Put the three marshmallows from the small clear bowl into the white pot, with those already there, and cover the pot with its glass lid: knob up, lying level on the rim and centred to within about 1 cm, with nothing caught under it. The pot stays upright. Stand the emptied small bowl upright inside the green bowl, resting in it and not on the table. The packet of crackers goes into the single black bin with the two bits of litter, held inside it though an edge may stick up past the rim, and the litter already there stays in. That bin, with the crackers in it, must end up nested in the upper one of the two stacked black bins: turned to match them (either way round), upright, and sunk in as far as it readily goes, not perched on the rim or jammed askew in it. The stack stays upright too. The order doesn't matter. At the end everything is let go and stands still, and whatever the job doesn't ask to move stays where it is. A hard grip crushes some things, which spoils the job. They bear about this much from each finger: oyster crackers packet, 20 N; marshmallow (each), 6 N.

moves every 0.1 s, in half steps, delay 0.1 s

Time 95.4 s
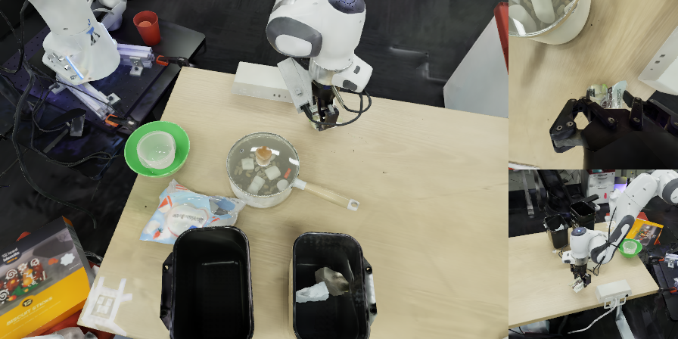C563 R541687379501600499474501597077e448552408

R489468504
R490486503
R490498503
R493502504
R495502503
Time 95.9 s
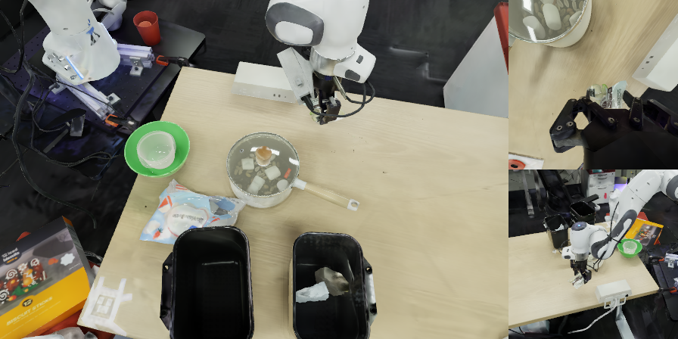C563 R540680379501600499474501597077e445548409

R496502502
hold
hold
hold
hold
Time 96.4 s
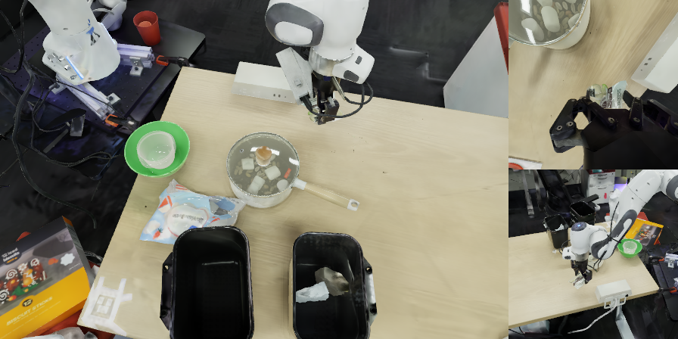C563 R539680379500600500474500597077e445548409

R504498500
R504498500
R504498500
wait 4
R500490500
R500478500
R500448496
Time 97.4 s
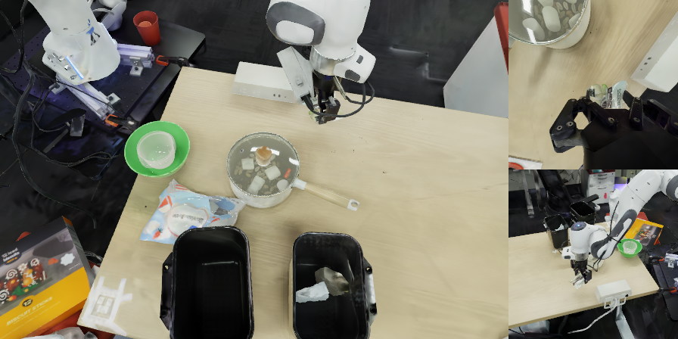C563 R539679379500600500474500597077e445548409

R499422489
R494392469499502498500
R491372450498504496500
R483372420495506496500
R480378397493508495500
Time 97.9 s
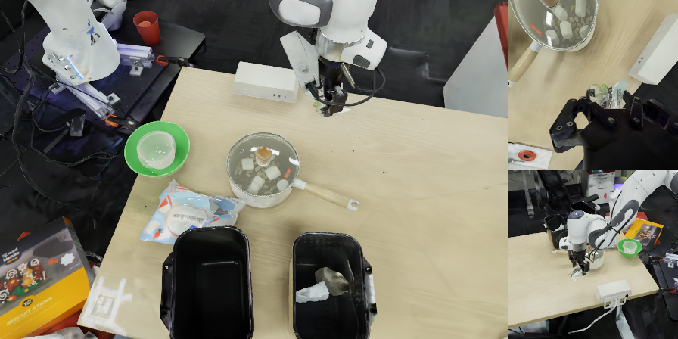C563 R540664374501600499477501597077e440543409

R477404371490508494500
R476426356487510493500
R477456342487510493500
R477476334484510493500
R482490330484510493500
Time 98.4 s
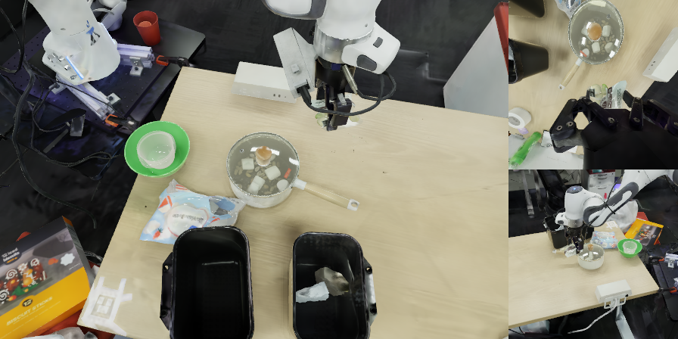C563 R535646349505600493486508599077e433538406

R489498323484512491500
R496504319483512489500
R501506315481512490500
R504506313481510490500
R506504312481510490500
